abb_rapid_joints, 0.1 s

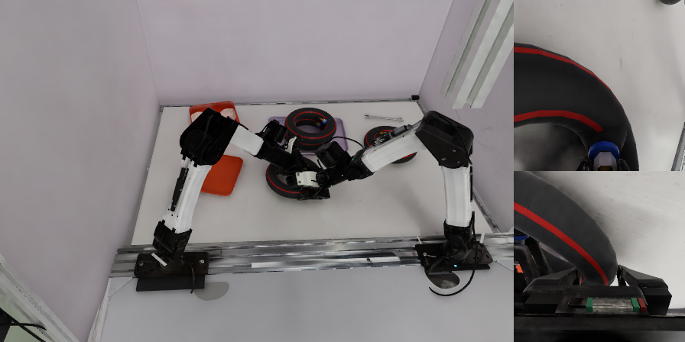R joints 56 111 59 4 -10 -44, 242 11 31, 22 64 -73, -92 -11 -37, 43. L joints -42 122 75 1 35 -35, 320 -18 49, 3 -80 -60, -38 -57 73, 13. Camera -560 187 939, 71 -3 -71, -4 -100 0
T_ROB_R: MoveAbsJ [55.7,111.2,59.5,4.5,-10.0,-43.9], vmax, fine, tool0;
T_ROB_R: g_MoveTo 43.4;
T_ROB_L: MoveAbsJ [-41.9,122.5,75.1,0.9,35.0,-34.8], vmax, fine, tool0;
T_ROB_L: g_MoveTo 12.8;

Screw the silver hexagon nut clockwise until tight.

T_ROB_R: MoveAbsJ [55.7,111.4,59.6,3.1,-10.0,-43.7], vmax, fine, tool0;
T_ROB_R: g_MoveTo 32.4;
T_ROB_L: MoveAbsJ [-42.1,122.6,75.0,2.4,34.2,5.5], vmax, fine, tool0;
T_ROB_L: g_MoveTo 3.7;
